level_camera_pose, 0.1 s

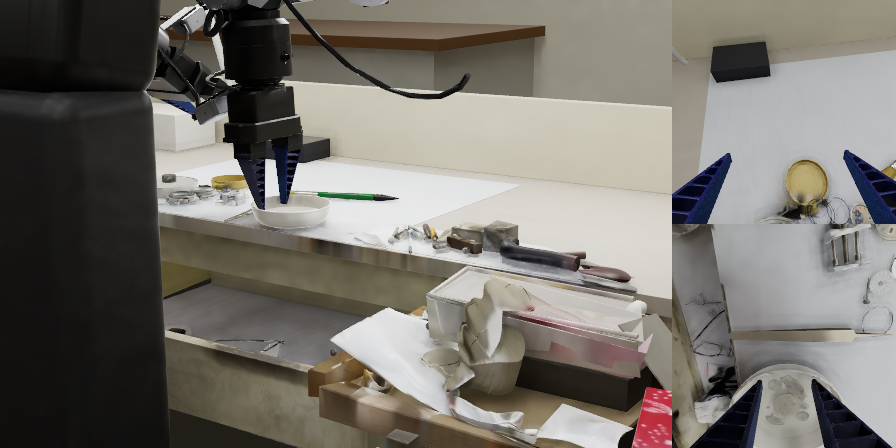R -89 310 1424, 0 100 0, 59 0 81, 45. L -180 227 1657, 58 57 58, 72 -2 -70, 103. Camera 335, 0 23 97, 100 1 0
R478577606500600500559500581045 L455557664558557558572498430103

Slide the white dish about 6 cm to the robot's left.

R477577607500600500559500581046
